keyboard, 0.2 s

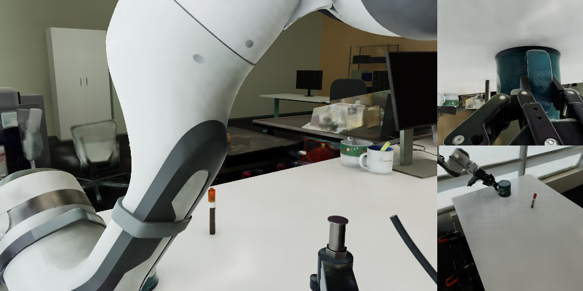R -191 351 555, 21 54 82, -97 1 24, 26. Camera 408, 0 21 98, 100 0 0

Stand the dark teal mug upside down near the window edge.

> d2 z23
